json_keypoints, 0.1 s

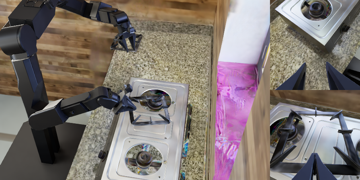R 506 -230 215, 77 26 -58, 32 -95 0, 4. L 419 149 257, 42 -49 -76, -77 -64 -2, 37. Camera 709 -1320 1361, -13 72 -68, 98 18 0
{"right": {"points": [412.7, -262.2, 284.4, 501.7, -219.3, 215.3, 509.3, -241.6, 215.3]}, "left": {"points": [368.9, 208.3, 348.3, 397.6, 131.1, 256.5, 441.4, 167.3, 257.4]}}

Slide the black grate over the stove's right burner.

{"right": {"points": [410.9, -296.5, 276.7, 502.1, -262.8, 205.7, 507.1, -282.2, 205.7]}, "left": {"points": [368.9, 208.3, 348.6, 397.3, 130.8, 256.9, 441.6, 167.3, 257.7]}}
